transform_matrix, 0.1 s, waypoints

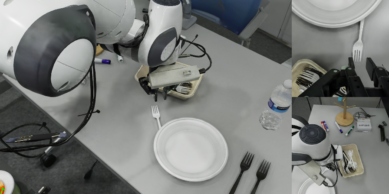R 641 57 94, -1 0 -100, -83 56 1, 27. Camera 107 -338 841, 50 43 -75, 65 -76 0
matrix: -0.564 -0.825 -0.014 0.641 -0.826 0.564 0.001 0.057 0.007 0.012 -1.000 0.094; gripper: 0.027

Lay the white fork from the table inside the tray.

matrix: -0.602 -0.798 0.001 0.623 -0.798 0.602 -0.003 0.048 0.002 -0.003 -1.000 0.096
